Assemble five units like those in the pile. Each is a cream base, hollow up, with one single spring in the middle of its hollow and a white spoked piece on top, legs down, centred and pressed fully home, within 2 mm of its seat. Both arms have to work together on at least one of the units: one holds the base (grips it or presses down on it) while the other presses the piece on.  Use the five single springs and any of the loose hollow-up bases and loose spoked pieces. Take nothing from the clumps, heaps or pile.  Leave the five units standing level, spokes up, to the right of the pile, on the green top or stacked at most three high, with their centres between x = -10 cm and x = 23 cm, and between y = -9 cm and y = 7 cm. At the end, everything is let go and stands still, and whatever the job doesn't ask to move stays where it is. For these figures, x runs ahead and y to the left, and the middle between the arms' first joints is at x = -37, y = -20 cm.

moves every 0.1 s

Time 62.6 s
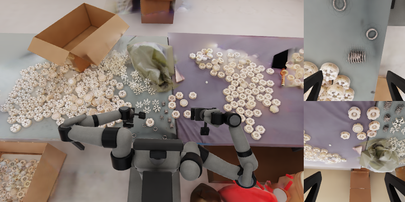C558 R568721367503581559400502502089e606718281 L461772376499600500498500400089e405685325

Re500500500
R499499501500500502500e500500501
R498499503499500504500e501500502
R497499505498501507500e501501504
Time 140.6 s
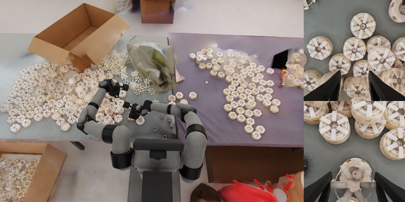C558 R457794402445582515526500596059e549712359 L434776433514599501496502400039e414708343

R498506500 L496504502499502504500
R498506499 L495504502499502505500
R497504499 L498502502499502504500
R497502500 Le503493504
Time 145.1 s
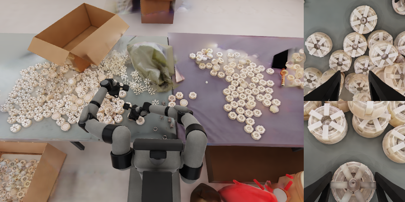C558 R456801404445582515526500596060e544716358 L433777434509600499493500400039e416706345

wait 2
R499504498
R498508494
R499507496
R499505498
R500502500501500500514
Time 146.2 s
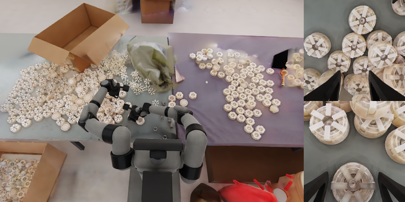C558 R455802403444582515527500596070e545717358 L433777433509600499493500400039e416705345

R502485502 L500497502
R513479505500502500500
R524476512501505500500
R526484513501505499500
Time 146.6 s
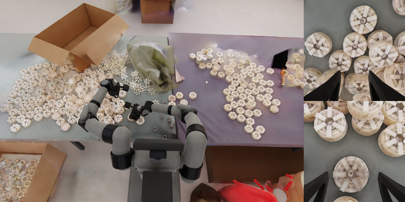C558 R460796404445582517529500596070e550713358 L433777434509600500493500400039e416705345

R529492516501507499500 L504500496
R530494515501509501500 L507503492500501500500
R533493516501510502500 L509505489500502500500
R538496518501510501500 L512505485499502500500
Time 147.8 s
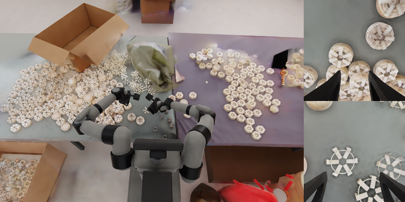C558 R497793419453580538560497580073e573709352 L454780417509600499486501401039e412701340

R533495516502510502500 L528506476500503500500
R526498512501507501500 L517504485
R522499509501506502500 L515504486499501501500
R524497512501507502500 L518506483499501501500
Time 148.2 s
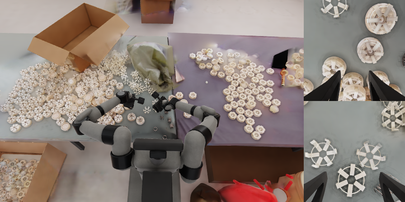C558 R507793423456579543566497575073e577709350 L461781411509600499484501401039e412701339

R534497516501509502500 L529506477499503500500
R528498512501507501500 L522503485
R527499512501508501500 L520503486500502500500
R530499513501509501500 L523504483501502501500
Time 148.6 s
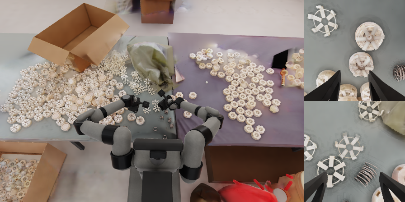C558 R518792428459577549574497567073e581708348 L470783403509600498481500402039e413702340

R536497518501511501500 L530505476500504500500
R528499512501508500500 L521502485
R527499511501507501500 L518502488
R528499512501508502500 L521504484501501501500
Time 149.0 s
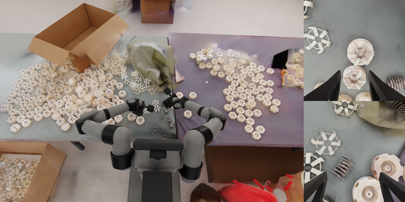C558 R529792432464576554581497559073e584708346 L479784397509600498478500402039e414704341

R536497517501510502500 L531506476500504500500
R528499512501507500500 L522503485500503500500
R525499510501507501500 L518503487500501500500
R526498512501508502500 L523503482500502501500
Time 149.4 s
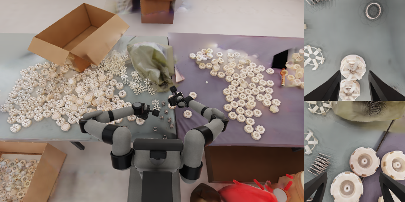C558 R540791436469575558587497550073e586708345 L487785390508600498476500403039e417706343

R535497516501510502500 L531505475499504500500
R541498516501511501500 L534504476500504499500
R538499515501510501500 L530504480501503500500
R535499515501510502500 L530505476
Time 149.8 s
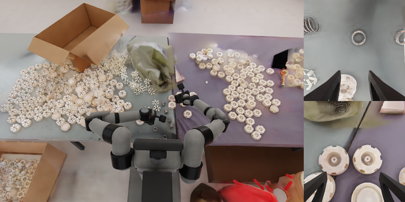C558 R554791442478574563593496537073e587708344 L499787380508600497472500404039e422710346

R522499510501506502500 L520502485
R522498510501506501500 L521502486500503499500
R526499513501508502500 L523506482
R532498516501510502500 L529507475500503500500
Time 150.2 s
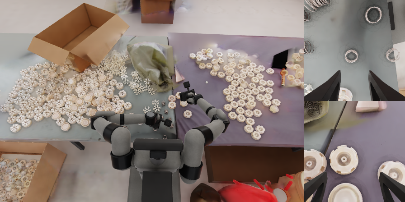C558 R566790447484573566596496527073e587709344 L508788373508600497469500405039e428714349

R532500515501509502500 L530508476500503500500
R529502514501509502500 L528510478500503500500
R528502513501508502500 L526510479
R517501509501505502500 L518507484500502500500
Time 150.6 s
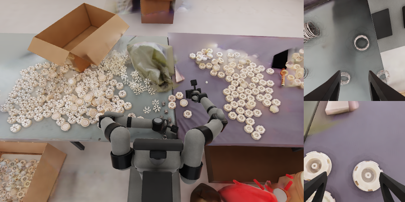C558 R579791451491572568599498515073e585710346 L518791365509600497465500406039e436719352

R512505507501504501500 L513509489
R509508507501504502500 L509512493500502500500
R509510506501505502500 L508514491
R508508504501504501500 L507511491
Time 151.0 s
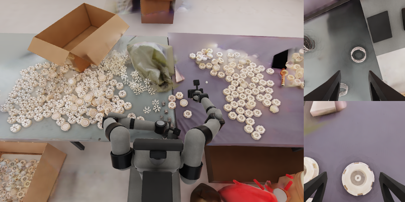C558 R584794453495572570600499508073e582712347 L521795362509600497464500407039e440722352

R505506504501503501500 L507508493
R503502504 L504506495
R501503502 L501506497
R499504502 L499507498
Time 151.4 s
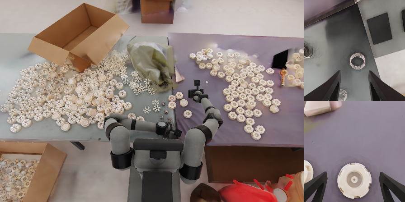C558 R585795454497571570600499506073e580714348 L523796361509600497464500407039e442724352

R499506501 L499508497
R499506501 L500508497
R499505501 L501508497
R499504501 L501507497
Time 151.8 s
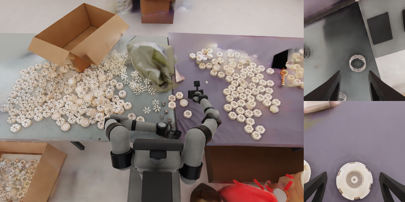C558 R585798454497571570600499506073e579715349 L523799361509600497464500407039e442725351

R499502501 L500505497
L500503497
L500502498
R500499502 L500502498
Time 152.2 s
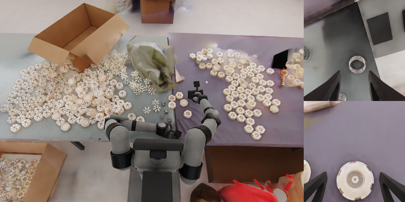C558 R585798454496571570600499506073e579715349 L523799361509600497464500407039e442726351

R500499502 L500502498
R500499501 L500502498
hold
hold
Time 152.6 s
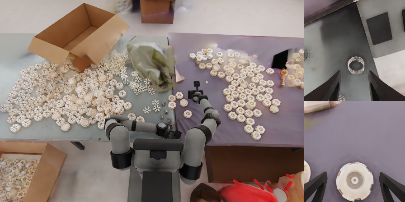C558 R585798454496571570600499506073e578716350 L523800361508600497464500407039e442726351

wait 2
R501508500 L497507500
R502516501 L495513499
R501522499 L496516498
R497523497 L498515498
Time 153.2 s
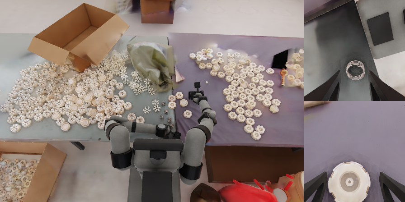C558 R587803455497571571600499506073e574718352 L523804361509600497463500407039e442728350

R494514499 L500509500
R495507499 L500504499
R498501500500500500471 L501499500500501500474
R501499500500500500471 L501499500500501500474
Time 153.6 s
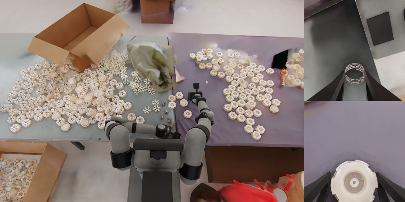C558 R585805455496571571600500506058e572719353 L523806360509600497463500407023e442729349

R502498500500500500482 L500498500500501500486
R501497501500500500493 L499497500500500500494
R502497500500500500493 L499498500500500500494
R500499500500500500493 L499498501500500501494
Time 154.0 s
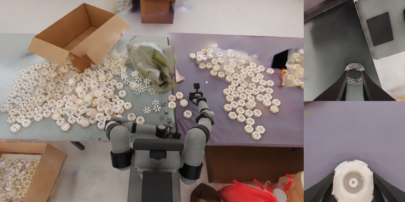C558 R586805455496571571600500506052e573719352 L523806360509600497463500407020e442729350

R499492500 L498492501500500501504
R498484500 L496485500
R498465500500497499490 L490473504
R500452500500495498490 L483467509
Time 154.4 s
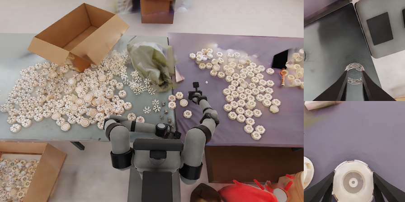C558 R583798454492571570600502510052e578715349 L522799360509600497461501408020e440725351

R496453499500494498490 L473473516
R490461498500494498490 L469481521
R481470495500493498490 L466488518
R471481493500492499490 L465491517
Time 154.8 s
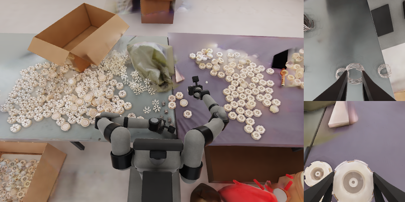C558 R577782454486570570598500519052e586706346 L511792367509600497462501408020e430716349

R467491491499493499490 L467492518
R466495491498493499490 L465494518
R479498493499495499490 L477496512
R478497496500496499490 L478495512
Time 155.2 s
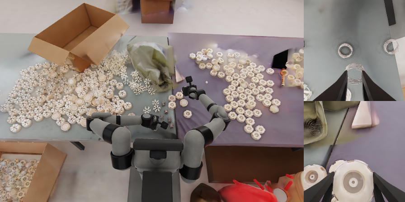C558 R565781452480571568596501528052e586705345 L501791373508600498462501407020e422710345

R472500494500495499490 L476495513
R461502492499493499490 L467495519
R468501495499494499490 L474496513
R469499495500494499490 L474496512
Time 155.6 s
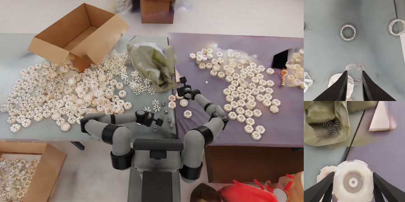C558 R553781450475570566594501534052e585705346 L492789378509600497462501408020e417706342

R467500493500493499490 L471495515
R462502491499492499490 L464494520
R472501494499494499490 L474496513
R472500494500494499490 L477495511
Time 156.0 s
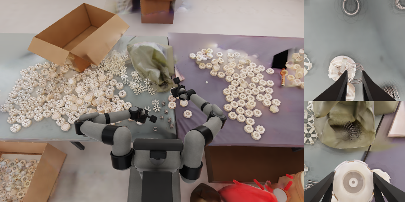C558 R542781449470571564591502542052e583705348 L483788384508600498462501407020e413702338

R468500493500493499490 L476494513
R462502491500492499490 L467493519
R470501493500494499490 L475496512
R471500493500494499490 L482496508
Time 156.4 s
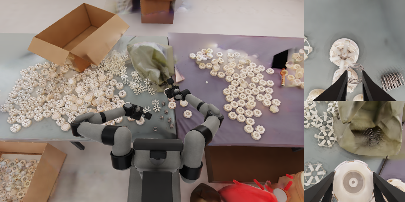C558 R530780447464570561587501550052e579707350 L474787389508600498462501407020e410699336

R471501493499494498490 L483495508
R464501491499493498490 L480494512
R470500493500494499490 L482496509
R472501494500494499490 L488496505
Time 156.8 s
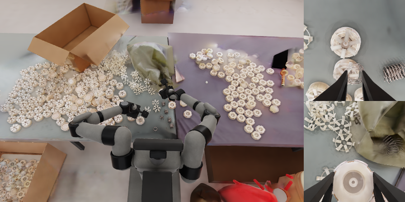C558 R518780445459570558583501556052e575707352 L469786392508600497462501408020e409697334

R471502493500493498490 L491496505
R464503492500492498490 L488496507
R459502491499491499490 L491496504
R462502492499492499490 L496497501
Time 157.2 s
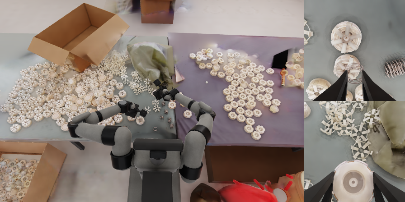C558 R504780444454570554577500564052e570709354 L466786394508600498462501407020e408697334

R463502491499492499490 L499497501
R476503493500494499490 L499497501
R476505493500494499490 L499497501
R473507493500494498490 L499497501
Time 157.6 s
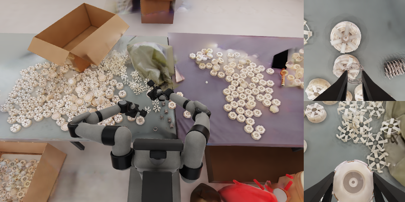C558 R494780442450570551571500570052e565709356 L466786394508600497462500407020e408696334

R465509490499493499490 L499497501
R470506490499494500490 L499498501
R476514492499494499490
R479525495499493498490
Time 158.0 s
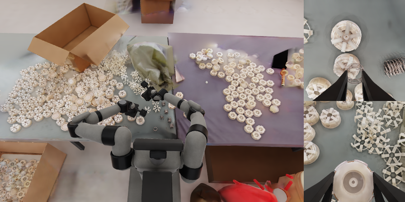C558 R483783441446570547565499576052e557711358 L466786394508600497462500407020e408696334

R475529494499492499490
R475531492499490500490
R481533494500490500490
R492529495499493500490
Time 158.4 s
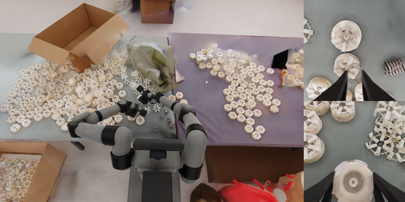C558 R475795439441571539554499584052e547716359 L466786394508600497462500407020e408696334

R497523497499497500490
R497520499500498500490
R496518498
R495515497
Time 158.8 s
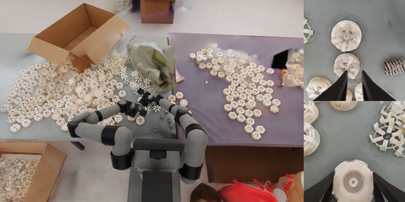C558 R475803439440571538552499585052e542719358 L466785394508600497462500407020e408696334

R497511497
R498505498
R499501500500500500518
R502501501500500500518
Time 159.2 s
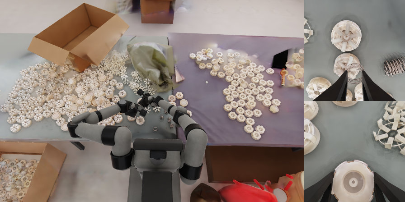C558 R474805439440571538552499585060e540720358 L466785394508600497463500407020e408696334

R503501501500500500515
R503501500
R502492500
R502484500
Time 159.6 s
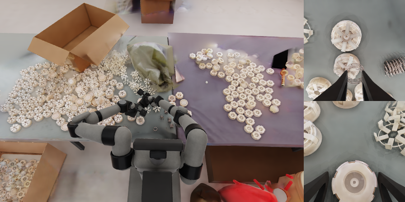C558 R474803438439570536552501585069e542720358 L466785394508600497463500407020e408696334

R512478499499502498500 L502501506500497500500
R523472501500506497500 L505502511500494500500
R525482501500505496500 L505503510500495500500
R532493500499505496500 L509503514499497499500
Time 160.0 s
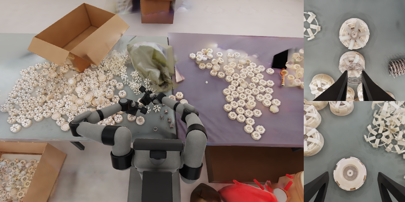C558 R480794438442571539557501582069e553715358 L466785398508600498468501405020e410698336

R537496496498506496500 L507504521499495499500
R539496494498506496500 L508503526500494499500
R542499496498507496505 L511505527500495499500
R542497498499507497505 L512506530499495500500
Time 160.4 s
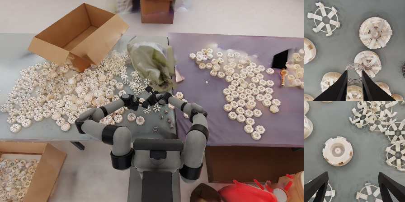C558 R494792436447574542563502577071e563713356 L468786409508600499476501403020e415703342

R540499495499506497500 L512505532500495500500
R541501494498506496500 L514504532500495499500
R542500494498507496500 L513504533500495499500
R539499494498507496500 L512505531500495500500
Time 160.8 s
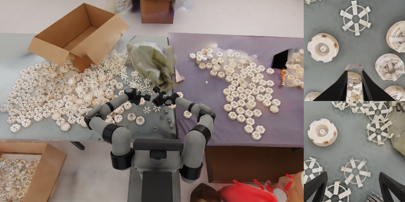C558 R508791434453576544570502571073e573710352 L471787423508600500485501401020e423708349

R540500494498506496500 L514507527500496500500
R540500494498506496500 L514508525499496499500
R540500494498507497500 L512508524499496499500
R540501493498507497500 L510510518500497500500
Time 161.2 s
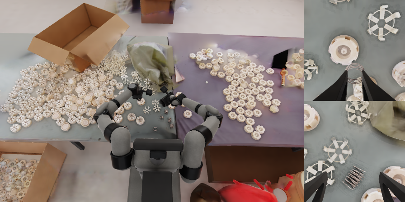C558 R523791432459578547576501565073e580706349 L474789433509600500492501400020e433711355

R538503493498506497500 L510511513500498500500
R534503494498506496500 L509511510500498499500
R522502496498504497500 L505508506
R514506496498503498500 L505508504500499500500
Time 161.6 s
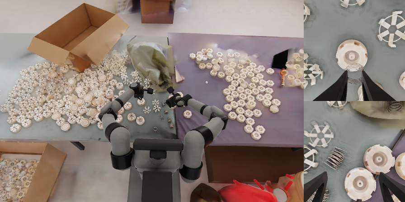C558 R534791431464580548580500560073e584704346 L476791437509600500495500400020e438713357

R512510496498503499500 L504508504
R514511496498503498500 L504509504500499500500
R515511497499504498500 L505508503
R514509498499504498500 L504507503
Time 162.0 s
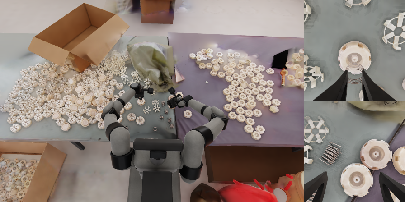C558 R537794431467581548582500557073e585705345 L477794438509600499497499400020e441715358

R509507498 L503505502
R505507499 L503505501
R503508499 L502506501
R502509499 L502507500
